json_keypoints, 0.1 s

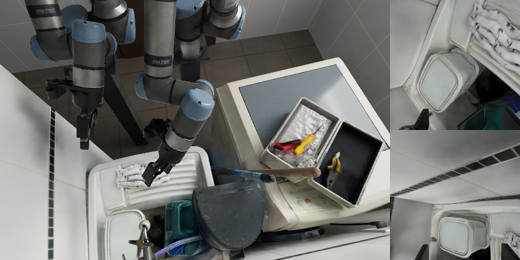R 443 -173 473, 66 -30 -68, -73 -5 -68, 84. L 562 -1 376, 35 -50 -79, -45 66 -61, 85. Camera 738 87 1122, -39 7 -92, 19 98 0
{"right": {"points": [363.4, -137.3, 555.2, 480.9, -170.4, 508.5, 405.5, -176.0, 437.7]}, "left": {"points": [520.2, 58.7, 470.9, 538.5, 33.3, 343.7, 585.4, -35.6, 407.5]}}

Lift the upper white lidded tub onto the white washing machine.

{"right": {"points": [389.4, -129.4, 459.7, 508.3, -152.2, 413.6, 438.8, -177.1, 349.8]}, "left": {"points": [572.0, 35.6, 428.2, 587.3, 5.3, 303.1, 602.8, -71.7, 362.2]}}
